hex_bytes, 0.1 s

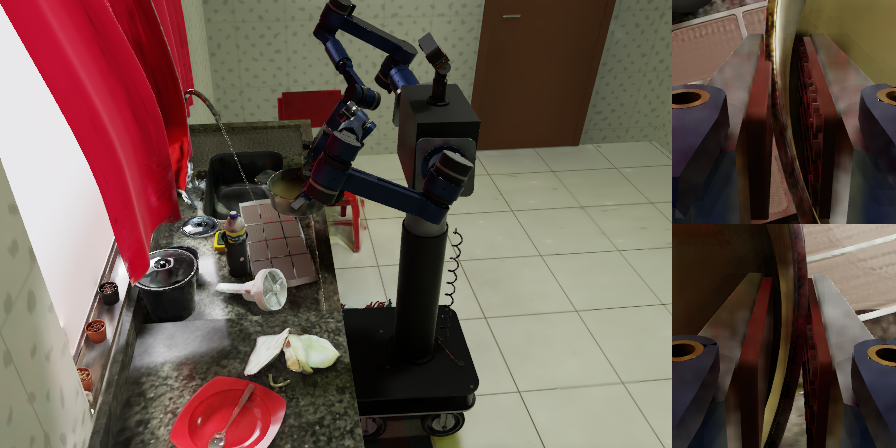R -113 983 1747, -51 86 2, 5 0 100, 8. L -122 983 1555, -65 76 3, 4 -1 100, 7. Base. Camera 1360, 0 56 83, 100 0 0

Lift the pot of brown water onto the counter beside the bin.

800800800800800800FFF800800800800800800FFF7FD84080D
